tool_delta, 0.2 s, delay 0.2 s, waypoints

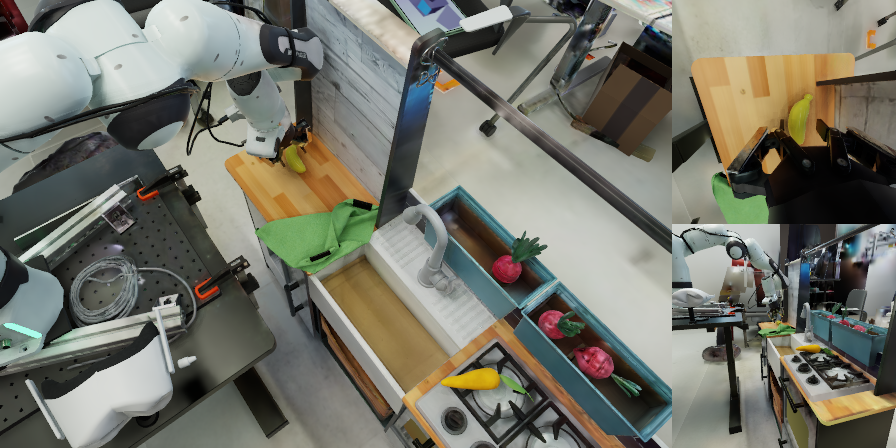R -116 934 738, 17 96 22, 83 -25 49, 56. Camera 970, -1 87 50, 100 1 0

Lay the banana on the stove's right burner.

R498503516501497501457
